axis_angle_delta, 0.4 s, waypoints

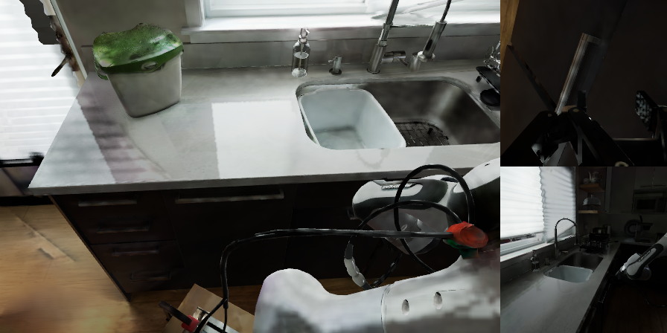R 578 -71 -82, 46 28 -84, 49 71 50, 53. Camera -118 -4 705, 60 33 -73, 48 -88 0

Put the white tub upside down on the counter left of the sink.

position: 1.2 -3.0 9.5; rotation: 0.41 0.37 -0.83 32.5; gripper: 5.3
